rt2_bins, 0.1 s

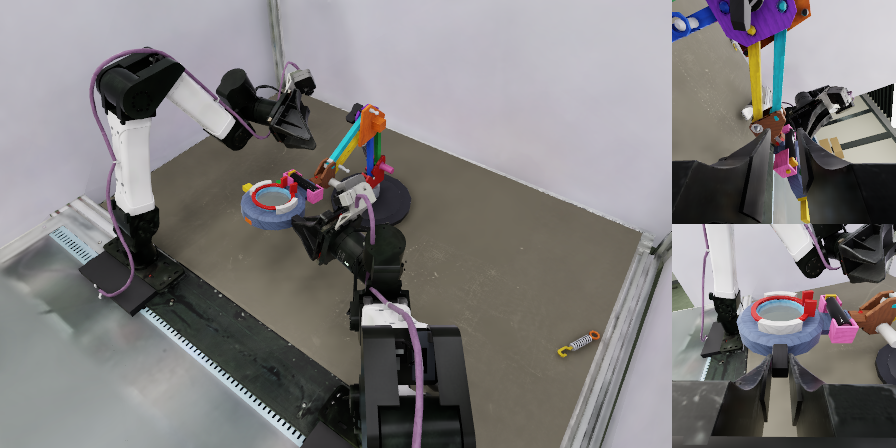R 158 -31 211, 16 98 12, 98 -14 -16, 16. L 336 99 231, 13 -99 8, -38 3 92, 28. Camera -230 -399 776, 54 42 -73, 60 -80 -1

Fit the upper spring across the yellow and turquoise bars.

0 128 128 128 128 128 128 255 128 124 129 128 126 128 174
